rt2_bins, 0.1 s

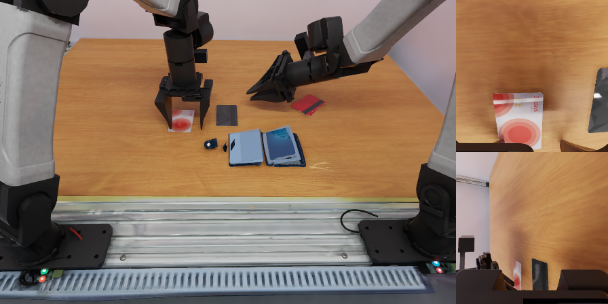R 363 -54 54, 40 78 -47, -3 -51 -86, 17. L 299 108 14, -3 -3 -100, -7 -100 3, 71. Camera -196 31 425, 70 -3 -71, -3 -100 2

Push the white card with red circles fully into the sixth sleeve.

0 128 128 128 128 128 128 195 128 127 129 127 129 128 9
